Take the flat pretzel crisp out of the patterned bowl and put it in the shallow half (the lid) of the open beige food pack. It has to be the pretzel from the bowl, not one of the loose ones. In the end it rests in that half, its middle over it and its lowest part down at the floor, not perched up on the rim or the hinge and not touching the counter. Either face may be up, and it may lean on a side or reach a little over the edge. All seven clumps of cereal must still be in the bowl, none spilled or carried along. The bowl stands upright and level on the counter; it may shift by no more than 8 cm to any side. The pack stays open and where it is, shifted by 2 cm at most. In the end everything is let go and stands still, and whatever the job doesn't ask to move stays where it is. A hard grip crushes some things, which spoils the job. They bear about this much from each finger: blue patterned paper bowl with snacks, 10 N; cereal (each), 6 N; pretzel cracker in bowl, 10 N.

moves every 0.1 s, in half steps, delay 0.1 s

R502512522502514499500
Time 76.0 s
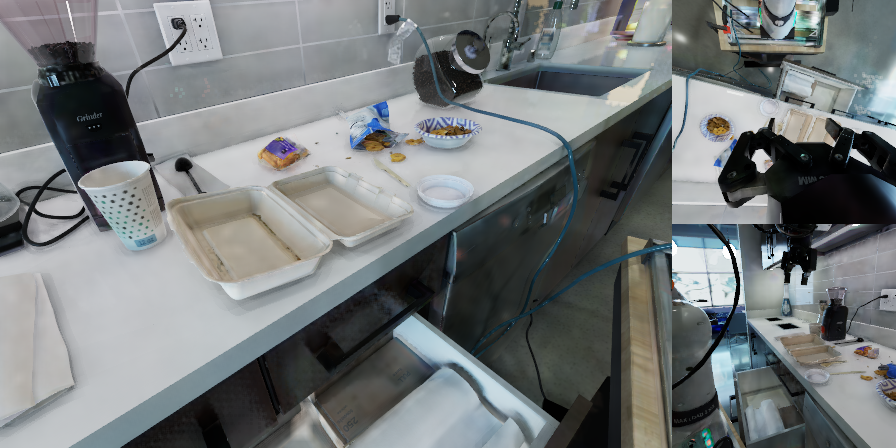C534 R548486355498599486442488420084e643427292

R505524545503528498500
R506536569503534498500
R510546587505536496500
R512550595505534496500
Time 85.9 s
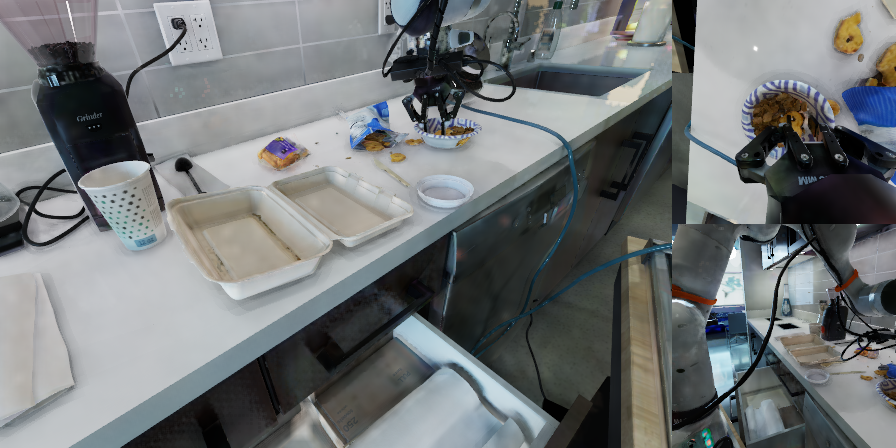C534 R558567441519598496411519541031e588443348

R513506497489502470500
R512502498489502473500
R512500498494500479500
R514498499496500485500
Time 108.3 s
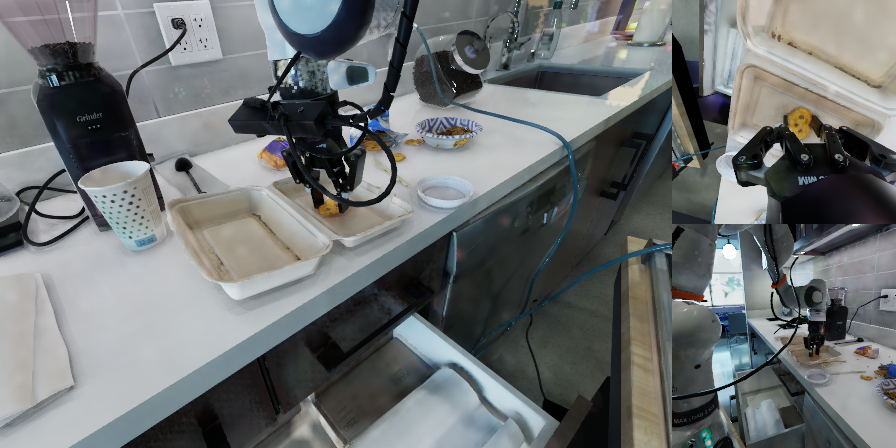C534 R498567364509600497415510551042e581435323

R502502486
R503502485
R504500489
R505496493
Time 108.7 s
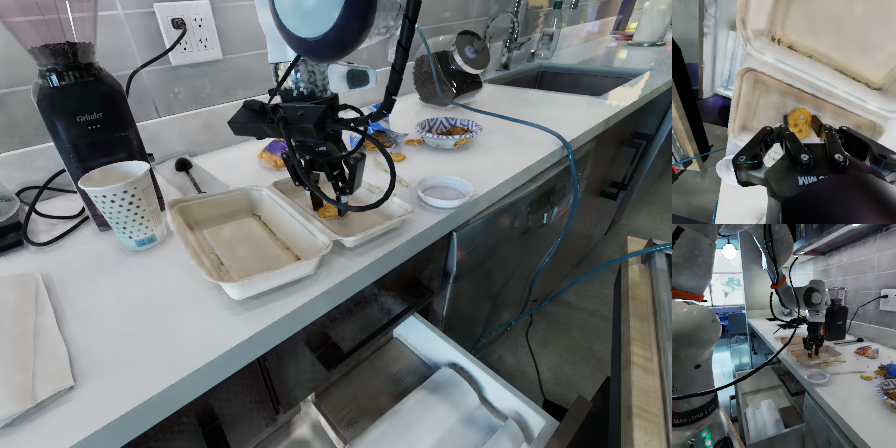C534 R497568363508600496415509552042e581435323

R506494498
R504494499
R503494500
R501494502
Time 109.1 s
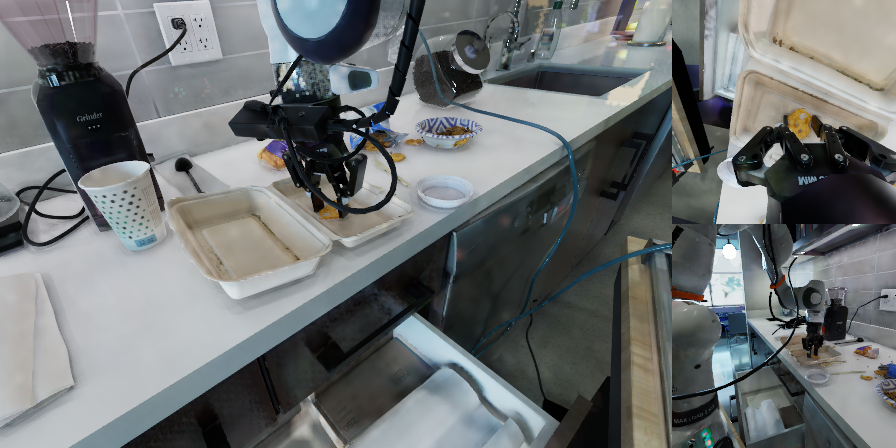C534 R498568362508600496415509553042e582434323

R501496502
hold
hold
R500502500499498498511
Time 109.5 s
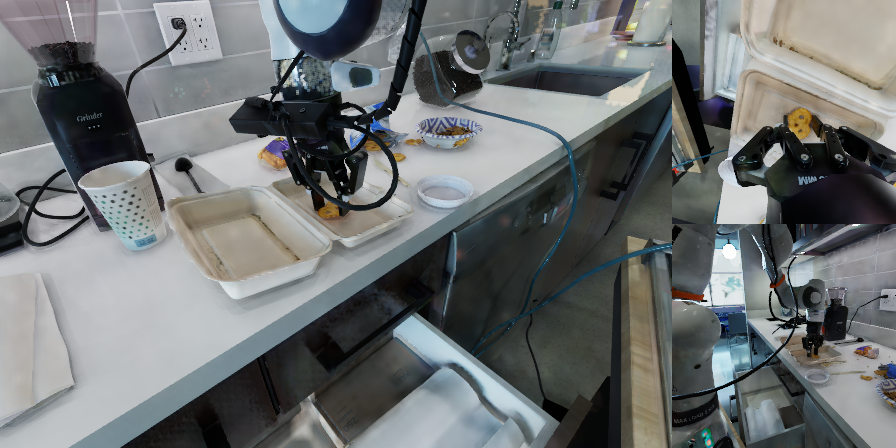C534 R498567362507600496416508553042e582434323

R500500500499498498511
R500500500499498498508
hold
hold
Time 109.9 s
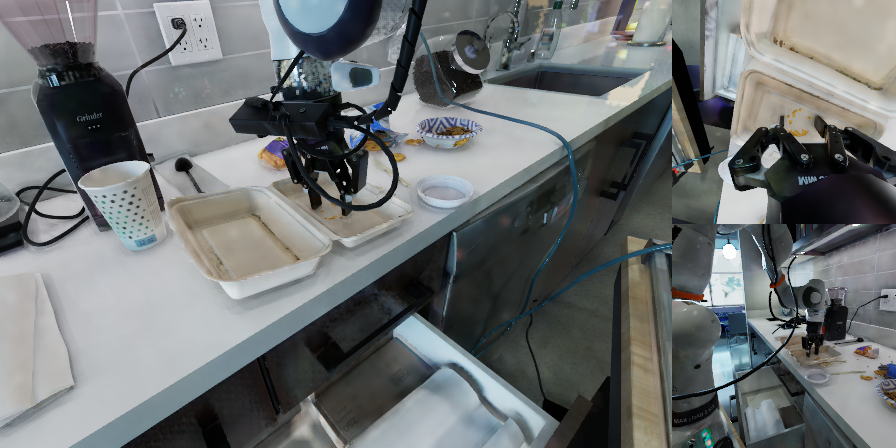C534 R498567362507600496416508553053e582434323

hold
hold
hold
hold
hold
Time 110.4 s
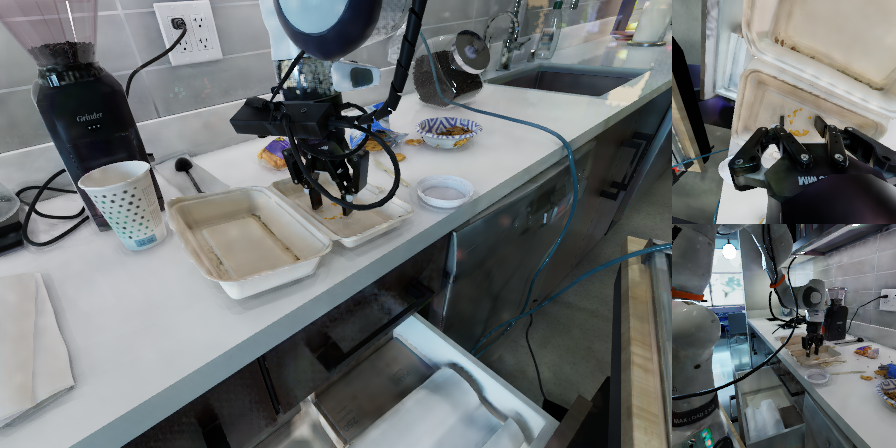C534 R498567362508600496415509552053e582434323

R497478502
R497456502
R497410502
R498372501
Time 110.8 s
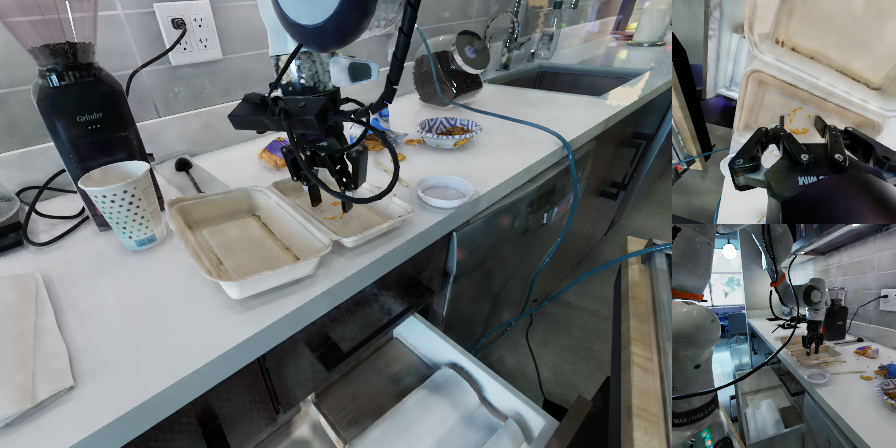C534 R498564362509600495415510552053e584433322

R500352500
R504348499
R506396501
R506444501
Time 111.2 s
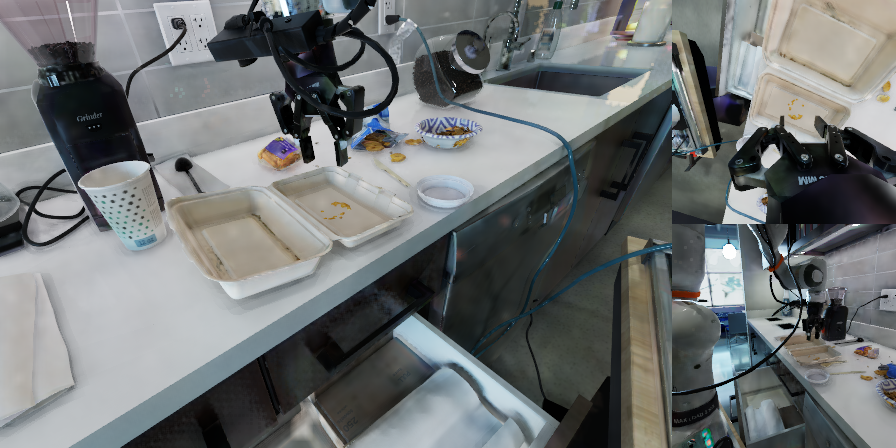C534 R497541362508600495415509552053e592429319

R504486502
R502508503
R500512503
R500512503
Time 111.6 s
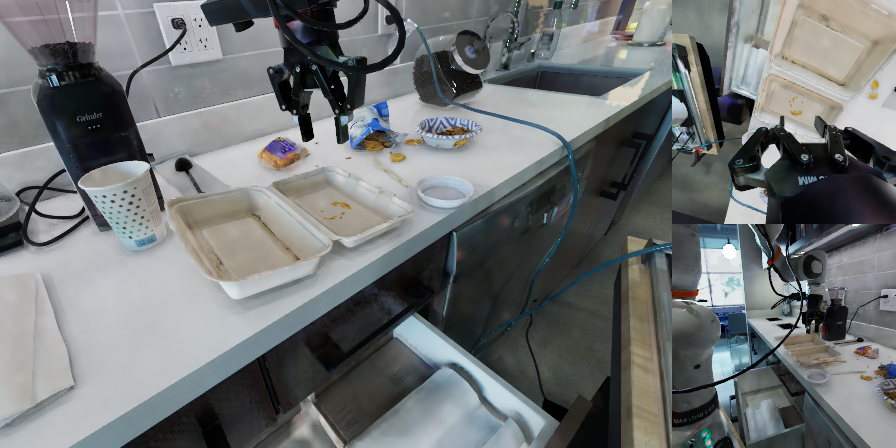C534 R498538362508600495415509552053e594428318

R500510503
R500508503
R498504504
R498502504
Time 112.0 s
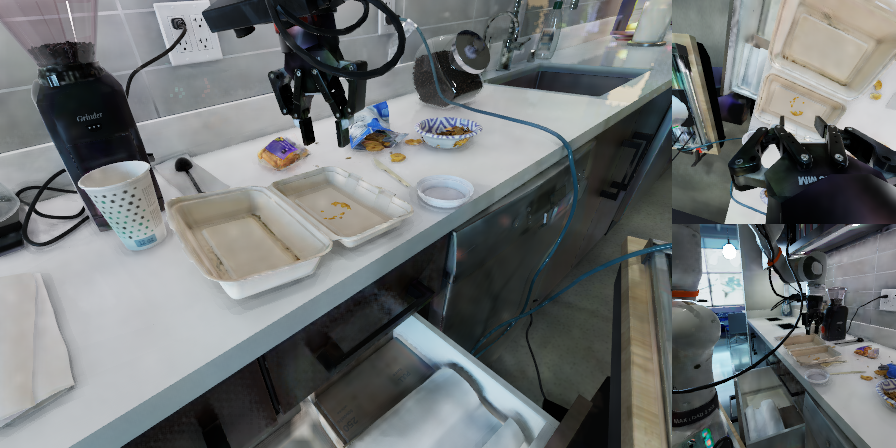C534 R498539362508599494415510552053e594428318

R498500504
R498500504
R497500502
hold
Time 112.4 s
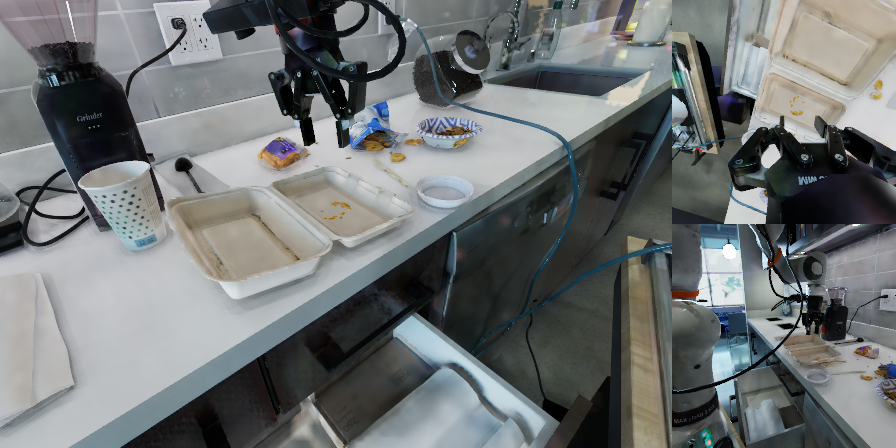C534 R498540362508600495415510552053e594428318

hold
hold
hold
hold
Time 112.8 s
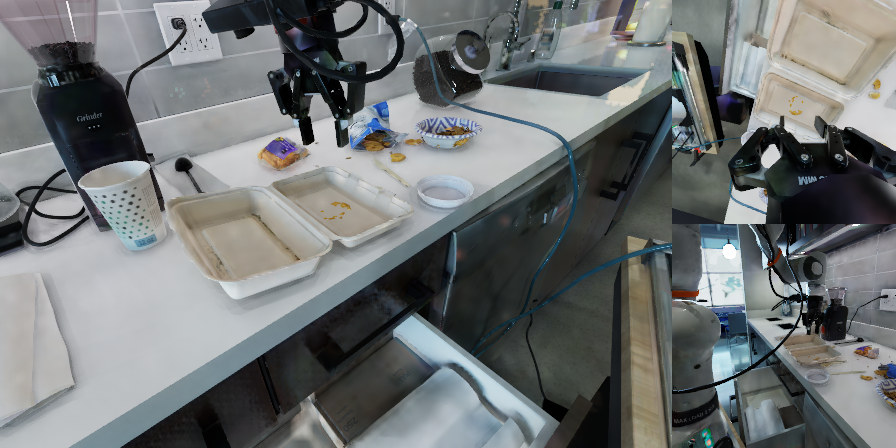C534 R498539363508600495415509552053e594428318

hold
hold
hold
hold
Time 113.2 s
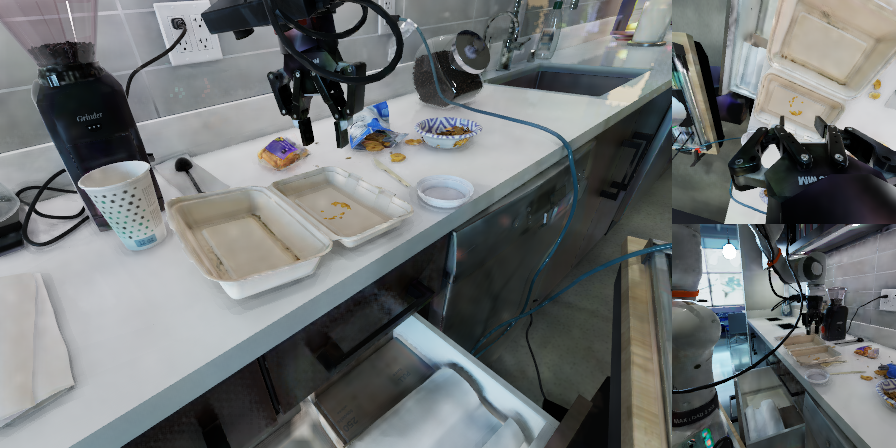C534 R498540362508600495415509552053e594428318

hold
hold
hold
hold
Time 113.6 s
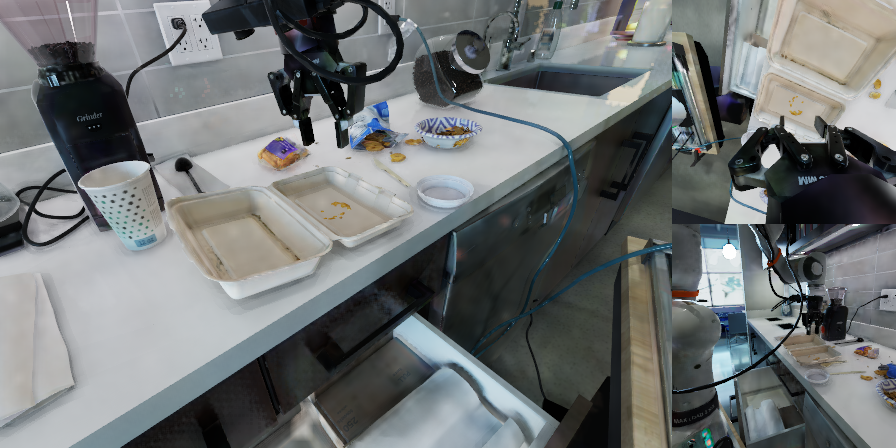C534 R498540362508600495415509552053e594428318

hold
hold
hold
hold
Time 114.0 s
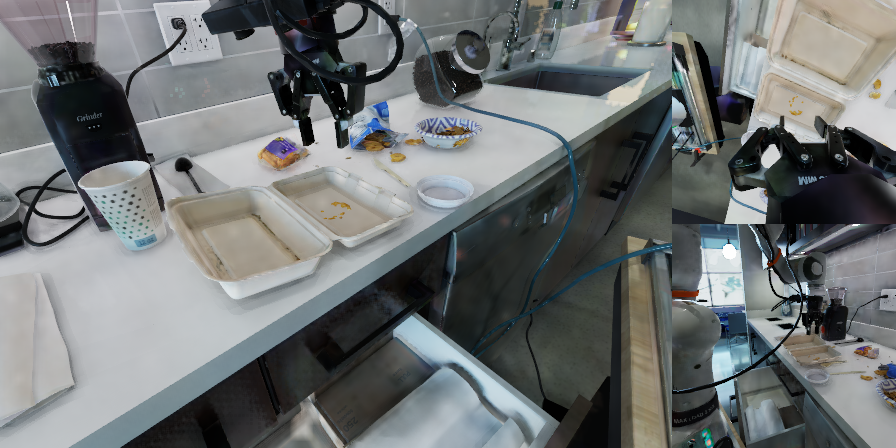C534 R498540362508600495415509552053e594428318

done
